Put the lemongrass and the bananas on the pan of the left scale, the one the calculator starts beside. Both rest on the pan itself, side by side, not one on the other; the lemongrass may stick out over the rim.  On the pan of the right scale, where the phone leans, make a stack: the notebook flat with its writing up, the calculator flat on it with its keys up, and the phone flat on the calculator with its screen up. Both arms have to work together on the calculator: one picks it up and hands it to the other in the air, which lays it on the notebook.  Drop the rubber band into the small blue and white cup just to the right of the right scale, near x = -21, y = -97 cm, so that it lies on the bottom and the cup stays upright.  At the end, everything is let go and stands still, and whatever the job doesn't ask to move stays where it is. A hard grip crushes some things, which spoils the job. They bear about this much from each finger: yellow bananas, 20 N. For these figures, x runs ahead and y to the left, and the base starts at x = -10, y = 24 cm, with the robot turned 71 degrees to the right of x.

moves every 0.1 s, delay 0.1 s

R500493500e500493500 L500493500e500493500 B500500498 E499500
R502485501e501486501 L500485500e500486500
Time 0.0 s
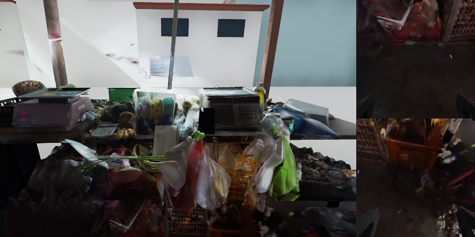C517 R588688365507561579599486503090e582658214 L447690366494562578599513496089e453658215 E500518

R502479501e501480501 L500479500e500480500
R502477501e501478500 L500477500e500478500
R501477501e500477500 L500476500e499477500
R501477500e500477500 L499476500e499477500
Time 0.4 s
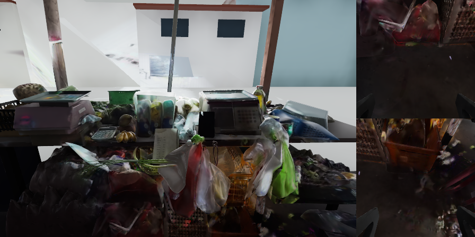C518 R586682364507561579599486502090e579653213 L445684366495562578599513496089e450653214 E500518

R501477500e500477500 L499477500e500477500
R501477500e500477500 L500477500e500477500
R500477500e500477500 L500476500e500477500
R500477500e500477500 L500476501e500477500
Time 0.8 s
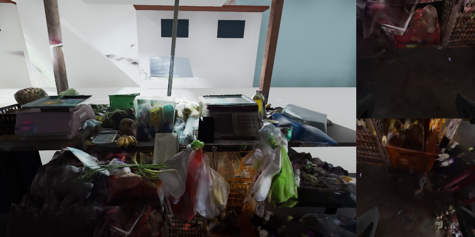C518 R589689366506561579599486504090e584660214 L448691364493562578599513498089e455660213 E500518

R501477500e500477500 L500476500e500477500
R501477500e500477500 L500477500e500477500
R500477500e501477500 L500477500e500477500
R501476500e501477500 L500476501e500477500
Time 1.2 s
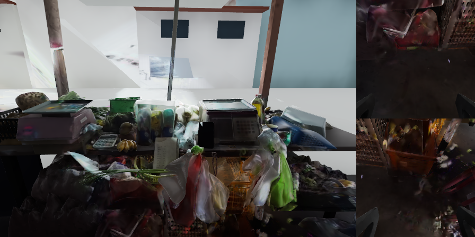C517 R584687369507561579599486503090e578658217 L443689369494562578599513497089e449659218 E500518

R501476500e500477500 L500476500e500477500
R500477500e500477500 L499477500e499477500
R500476501e500477500 L499477500e499477500
R501476500e500477500 L500476500e500477500
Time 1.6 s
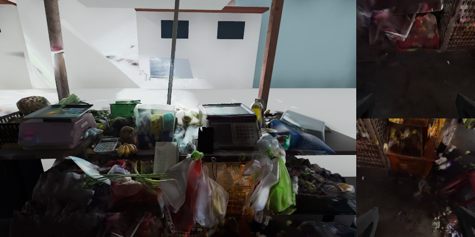C518 R587685369506561579599486503090e581656218 L446687369494562578599513497089e453657218 E500518

R501477500e500477500 L500477500e500477500
R500477500e500477500 L500477500e500477500
R500476501e500477500 L500477500e500477500
R501476500e500477500 L500476500e500477500
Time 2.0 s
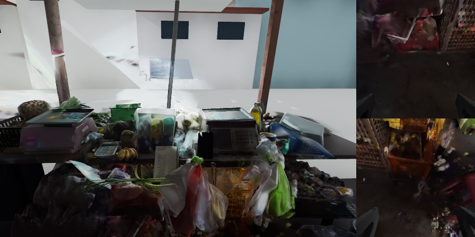C517 R586687367507561579599486503090e580659216 L445690368494562578599513497089e451659216 E500518

R501477500e500477500 L500476500e500477500
R500477500e500477500 L499476500e500477500
R500476500e500477500 L500476500e500477500
R501477500e500477500 L500476501e500477500
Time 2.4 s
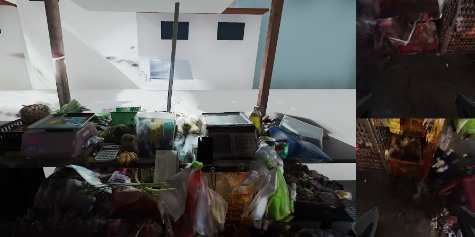C518 R586682365507561579599486502090e579654214 L445684366495562578599513496089e450654215 E500518

R501476500e500477500 L500476501e500477500
R501476501e500477500 L500477500e499477500
R500476501e500477500 L500477500e499477500
R500476500e500476500 L500477500e500477500
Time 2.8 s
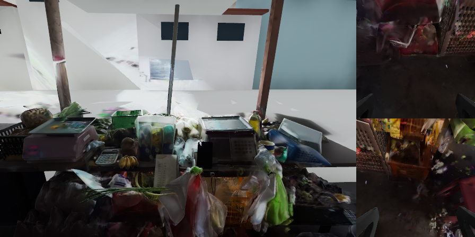C517 R585689370507561579599486502090e578660219 L444691371495562578599513496089e449660220 E500518

R500477500e500476500 L500476500e500477500
R501477500e501477500 L500476500e500477500
R501477500e501477500 L500477500e500477500
R501477500e500477500 L500477500e500477500
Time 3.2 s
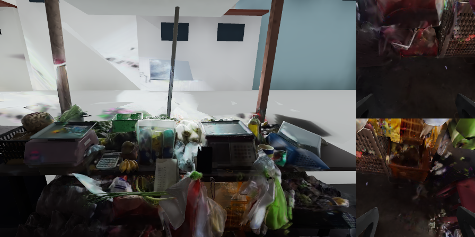C517 R587685366506561579599486503090e582656215 L446687366494562578599513497089e453656215 E500518

R500477500e500477500 L500477500e500477500
R500477500e500477500 L500476500e500477500
R501477500e500477500 L500476500e500477500
R500477500e500477500 L499477500e500477500
